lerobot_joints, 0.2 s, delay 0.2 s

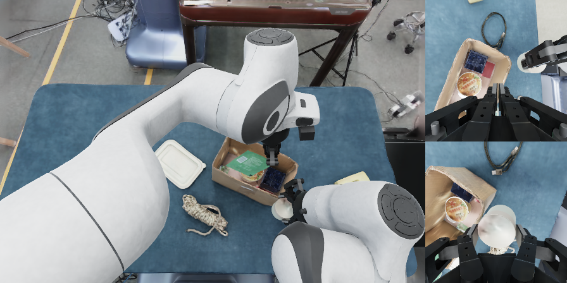R joints 0 -40 -3 -166 10 133 29, 337 -239 227, 13 16 -98, -98 -10 -15, 51. L joints -22 18 -19 -95 -14 108 14, 449 -195 292, -26 -21 -94, -96 10 24, 2. Camera 252 -42 870, 39 -1 -92, 2 -100 1
{"right_j1.pos": -0.2, "right_j2.pos": -40.0, "right_j3.pos": -3.2, "right_j4.pos": -166.3, "right_j5.pos": 10.4, "right_j6.pos": 132.9, "right_j7.pos": 29.1, "right_grip.pos": 61, "left_j1.pos": -21.7, "left_j2.pos": 18.2, "left_j3.pos": -18.6, "left_j4.pos": -95.2, "left_j5.pos": -14.3, "left_j6.pos": 107.9, "left_j7.pos": 14.4, "left_grip.pos": 2}

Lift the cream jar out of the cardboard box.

{"right_j1.pos": -1.4, "right_j2.pos": -42.7, "right_j3.pos": -2.4, "right_j4.pos": -168.2, "right_j5.pos": 10.4, "right_j6.pos": 133.4, "right_j7.pos": 28.6, "right_grip.pos": 13, "left_j1.pos": -22.0, "left_j2.pos": 18.5, "left_j3.pos": -18.4, "left_j4.pos": -94.4, "left_j5.pos": -12.3, "left_j6.pos": 107.7, "left_j7.pos": 13.1, "left_grip.pos": 0}
